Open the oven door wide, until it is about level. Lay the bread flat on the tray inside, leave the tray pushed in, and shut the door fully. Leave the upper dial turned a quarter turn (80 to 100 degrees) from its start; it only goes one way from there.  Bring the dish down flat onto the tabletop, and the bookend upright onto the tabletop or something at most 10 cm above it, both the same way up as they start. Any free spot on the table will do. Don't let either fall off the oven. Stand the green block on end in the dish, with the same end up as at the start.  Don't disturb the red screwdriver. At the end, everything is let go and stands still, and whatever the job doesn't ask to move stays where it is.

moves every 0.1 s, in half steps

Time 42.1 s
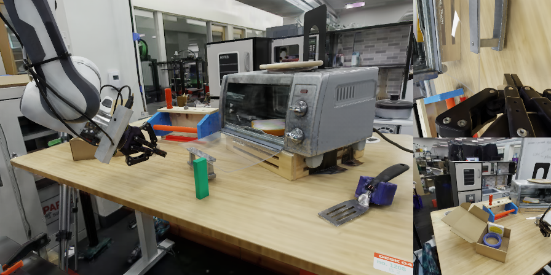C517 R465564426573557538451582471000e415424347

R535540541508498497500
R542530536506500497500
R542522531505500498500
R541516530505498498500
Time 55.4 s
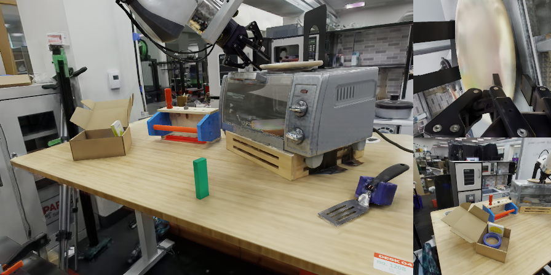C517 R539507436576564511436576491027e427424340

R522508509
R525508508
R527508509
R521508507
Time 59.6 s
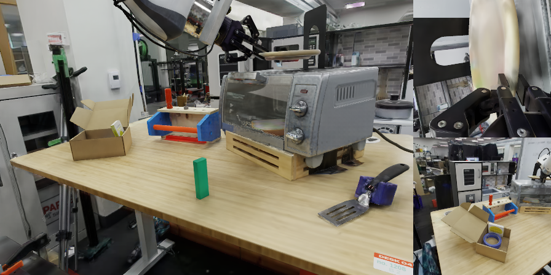C517 R539500437585550514451586491013e425423339

R504468500504502493490
R504470502504502493490
R502472501503502495490
R502480501
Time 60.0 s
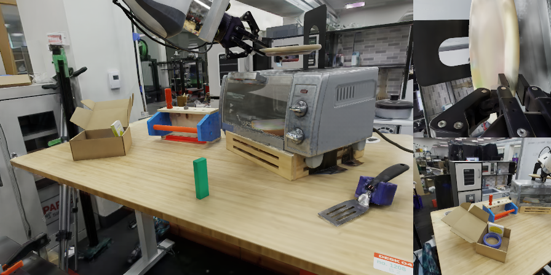C517 R539498437586548514452587492013e424423338

R501488503
R503498504
R503502504
R504504502
R504504502
R503504504
R503504504
R503504504
R503504504
R503504504
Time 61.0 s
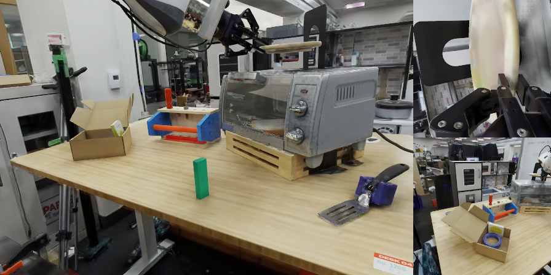C517 R539496437587548513453588493013e424423338

R503502504
R503500504
R503498504
R503498504
hold
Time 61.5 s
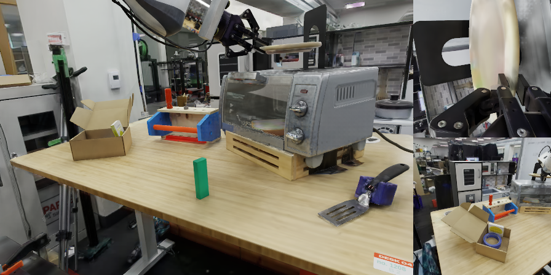C517 R539496437587548513453588493013e424423338

hold
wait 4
R473502491500498500490
R448502482500496500490
R420502472500494500490
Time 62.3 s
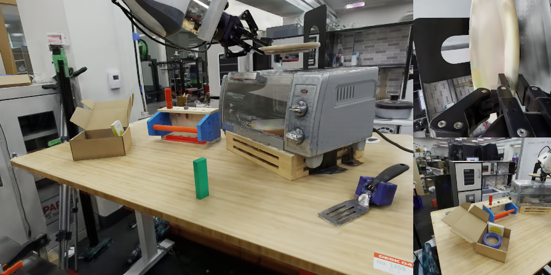C517 R539497437587547514453588492013e424423338

R398500458500494500490
R386496447500494500490
R408492447
R407492445498496499490
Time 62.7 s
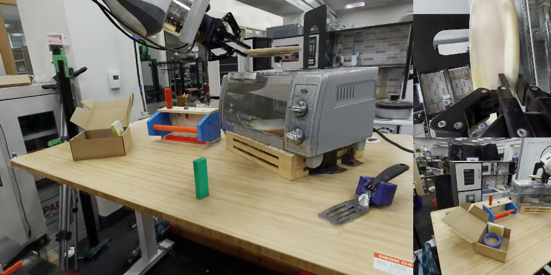C517 R527498436586548518453588491013e419420332

R405494444
R395496441499496497490
R412496447
R411494447499496497490
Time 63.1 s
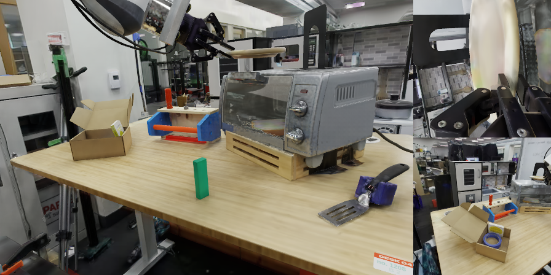C517 R515498431585548520453588489013e413418324

R408494443
R398494440499496497490
R415496447
R413506446498496499490
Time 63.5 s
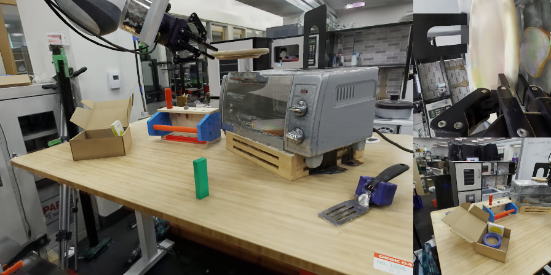C517 R505498428585548522454588488013e408417317

R412518445
R404528446500498500490
R423522453
R440540460
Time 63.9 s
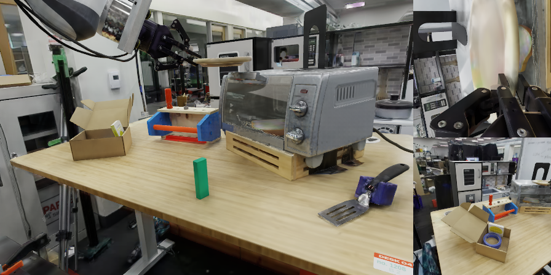C517 R493501425584548525454588487013e404417311

R455558465498500499490
R460580472
R469564477
R476572485497502501490
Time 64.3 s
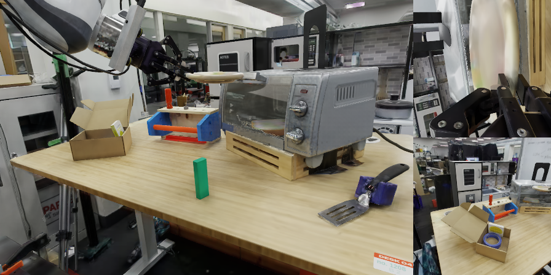C517 R488510422583549525453587487013e404417311

R481578493
R484590496
R486576497
R487580500497502501490
